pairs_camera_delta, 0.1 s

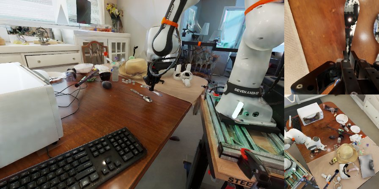R 58 -36 850, -6 91 42, -78 22 -58, 9. Camera 356, 8 -91 -42

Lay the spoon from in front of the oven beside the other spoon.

position x=+2 y=+11 z=+6 rotation rx=-0.1 ry=+0.9 rz=+1.6 grip=-9
